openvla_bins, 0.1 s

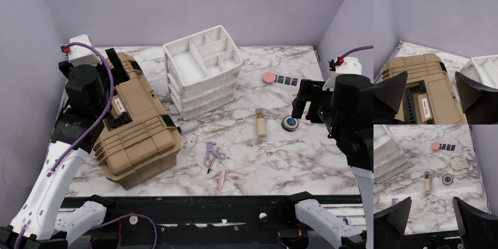R 329 -59 719, 7 -52 85, 100 8 -3, 75. L -231 -164 741, -17 -82 55, 96 -25 -7, 87. Camera 952, 0 -49 -87

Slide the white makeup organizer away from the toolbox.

123 122 135 130 125 124 182 128 128 128 128 128 128 255
